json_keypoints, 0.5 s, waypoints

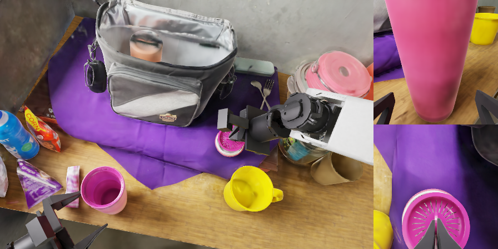R 495 -196 122, 22 27 -94, 95 -27 14, 2. L 385 156 63, 44 -89 -13, -89 -45 0, 89. Camera 302 52 643, 41 -23 -88, -18 -97 16
{"right": {"points": [468.7, -228.1, 235.1, 483.8, -192.8, 120.8, 505.2, -198.8, 124.0]}, "left": {"points": [331.7, 262.2, 78.1, 336.2, 131.4, 62.8, 433.6, 180.0, 63.3]}}

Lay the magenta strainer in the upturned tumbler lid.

{"right": {"points": [465.6, -229.3, 225.0, 472.8, -192.6, 109.6, 507.5, -202.1, 114.4]}, "left": {"points": [314.9, 292.7, 87.9, 318.6, 161.8, 72.3, 416.9, 210.3, 73.8]}}
